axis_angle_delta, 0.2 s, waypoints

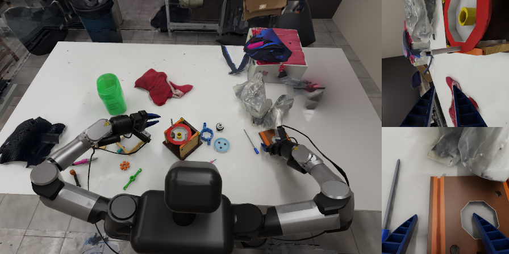R 469 -435 16, 67 23 -71, 33 -94 0, 83. L 483 169 186, 54 -73 -43, -27 33 -90, 27. Camera -130 -32 1051, 55 3 -83, 5 -100 0

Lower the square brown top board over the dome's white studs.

right position: 0.0 0.0 -0.1; rotation: -0.42 0.88 -0.21 0.1; gripper: 8.1
left position: 0.0 0.0 0.0; gripper: 2.7
